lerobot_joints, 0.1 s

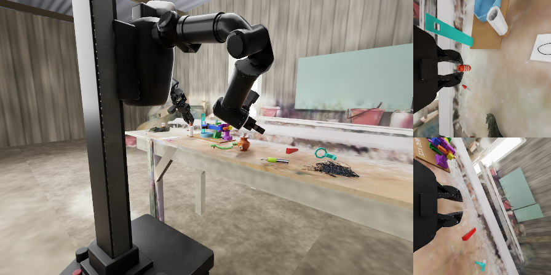R joints 19 -79 45 -119 -76 -50 -34, 398 -392 107, 92 -11 -38, -24 -91 -33, 30. L joints 120 128 110 -90 -71 -37 -49, 573 256 77, 51 1 -86, -1 100 1, 25. Camera -577 -840 258, 76 62 -18, 63 -77 0
{"right_j1.pos": 18.7, "right_j2.pos": -79.4, "right_j3.pos": 45.3, "right_j4.pos": -118.9, "right_j5.pos": -76.1, "right_j6.pos": -49.5, "right_j7.pos": -34.1, "right_grip.pos": 33, "left_j1.pos": 119.7, "left_j2.pos": 128.1, "left_j3.pos": 110.2, "left_j4.pos": -89.7, "left_j5.pos": -70.6, "left_j6.pos": -36.6, "left_j7.pos": -49.3, "left_grip.pos": 27}

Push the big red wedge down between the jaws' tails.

{"right_j1.pos": 24.9, "right_j2.pos": -80.9, "right_j3.pos": 44.8, "right_j4.pos": -106.3, "right_j5.pos": -73.2, "right_j6.pos": -54.5, "right_j7.pos": -28.7, "right_grip.pos": 32, "left_j1.pos": 119.7, "left_j2.pos": 128.1, "left_j3.pos": 110.2, "left_j4.pos": -89.7, "left_j5.pos": -70.6, "left_j6.pos": -36.6, "left_j7.pos": -49.3, "left_grip.pos": 10}
